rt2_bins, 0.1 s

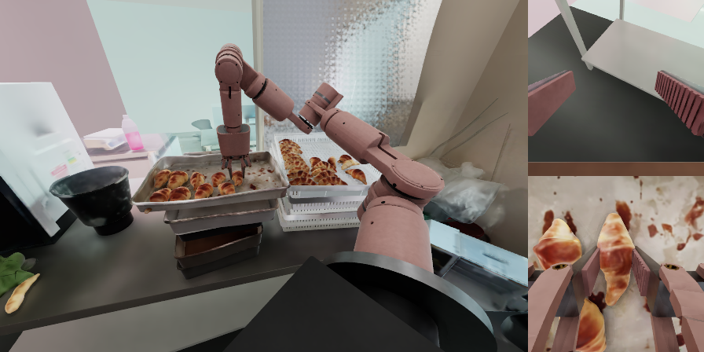R 496 -349 269, 30 -20 -93, -55 -84 0, 32. L 570 467 -174, 73 4 -68, 3 -100 -2, 81. Base. Head -44 29. Camera 37 -34 567, 63 -61 -49, -70 -72 0

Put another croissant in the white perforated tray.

0 128 127 133 128 128 127 158 128 128 128 128 128 128 0 128 128 128 128 128
